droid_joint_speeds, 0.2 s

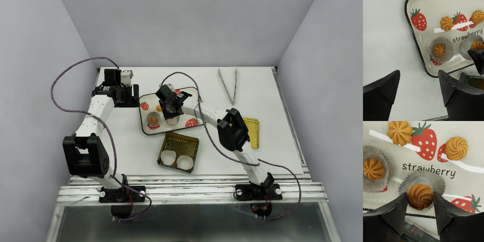R joints 48 136 118 -44 15 24, 385 89 64, 49 18 -85, 35 -93 1, 42. L joints -1 89 76 -42 8 -1, 378 274 170, 56 -16 -82, -9 -99 14, 62. Camera -169 45 952, 50 -1 -86, -1 -100 0

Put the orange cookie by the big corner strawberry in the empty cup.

[0.00, -0.01, -0.18, 0.14, 0.00, 0.00, 0.66, 0.00, 0.00, 0.00, 0.00, 0.00, 0.00, 0.25]
